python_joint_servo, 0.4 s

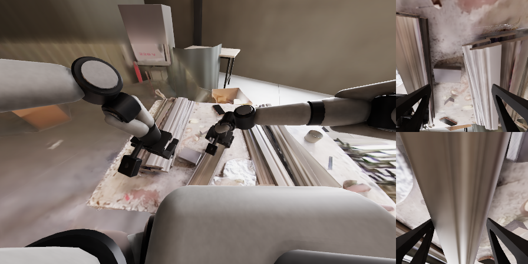R joints -69 42 -84 -117 -33 13 -72, 419 -44 62, 15 -9 -98, 49 87 -1, 75. L joints -94 87 -89 -134 -56 -60 -36, 286 192 183, 14 -5 -99, 35 94 1, 89. Torso joints 600. Base. Camera 64 61 510, 70 0 -72, 1 -100 0
right.servo_j([-1.206, 0.729, -1.474, -2.045, -0.568, 0.220, -1.261])
right.gripper.move(0.075)
left.servo_j([-1.643, 1.514, -1.552, -2.345, -0.978, -1.049, -0.635])
left.gripper.move(0.089)
torso.move(0.600)
base.move(0.000, 0.000, 0.000)

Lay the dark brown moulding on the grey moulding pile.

right.servo_j([-1.197, 0.721, -1.477, -2.033, -0.577, 0.222, -1.255])
right.gripper.move(0.088)
left.gripper.move(0.090)
